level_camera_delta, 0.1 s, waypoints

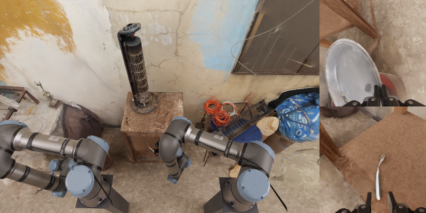R -67 1506 604, -50 78 38, 69 9 72, 26. L -565 1432 474, 41 84 35, -16 44 -88, 6. Camera 1149, -2 83 56, 100 3 0

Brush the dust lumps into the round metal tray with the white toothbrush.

R499500500500500500499 L498487528461480463494
